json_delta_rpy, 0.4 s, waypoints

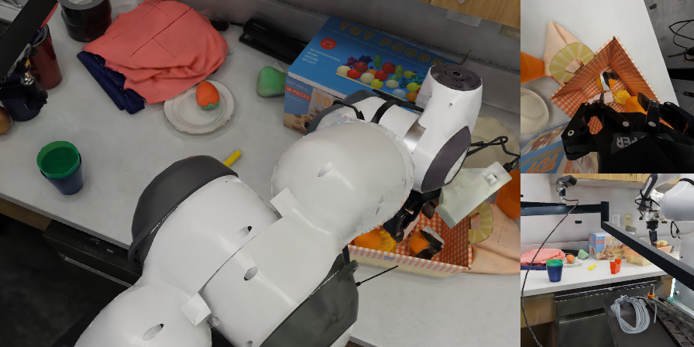R 634 -78 100, -9 -9 -99, -98 18 7, 76. Camera 66 -216 1060, 42 36 -84, 66 -76 0

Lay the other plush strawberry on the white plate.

{"arm": {"position": {"x": -23.9, "y": 86.3, "z": 22.6}, "rotation": {"roll": 2.1, "pitch": 18.1, "yaw": 13.9}, "grip": 0.86}}
